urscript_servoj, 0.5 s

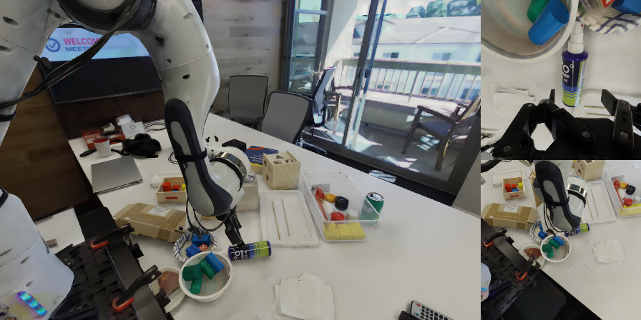R joints -12 38 -4 -125 -127 174 145, 483 -91 100, 29 -19 -94, 55 83 0, 74. Camera 134 -514 655, 58 68 -46, 75 -66 -2
servoj([-0.2068, 0.6689, -0.0644, -2.1879, -2.2179, 3.0343, 2.5277])
rq_move(41)

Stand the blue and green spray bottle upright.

servoj([-0.2336, 0.6925, -0.0399, -2.1700, -2.2566, 3.0333, 2.5219])
rq_move(42)
